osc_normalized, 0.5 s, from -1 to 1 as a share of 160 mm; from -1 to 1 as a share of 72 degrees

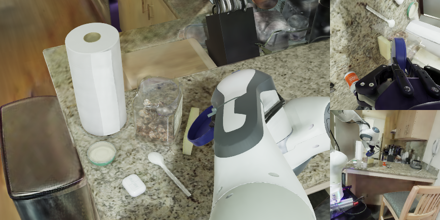R 459 139 196, 40 61 -68, -4 76 65, 22. Camera -206 -4 907, 66 27 -70, 38 -93 0

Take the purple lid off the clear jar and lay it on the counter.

[0.033, -0.408, -0.631, 0.292, 0.105, -0.077, 1.00]
